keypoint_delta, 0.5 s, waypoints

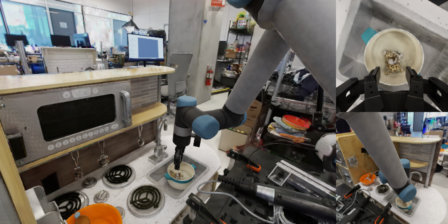R 69 474 596, -4 100 2, -27 1 -96, 46. Camera 572, 2 37 93, 100 -5 0

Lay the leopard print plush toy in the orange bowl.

R495561500509499498507502508
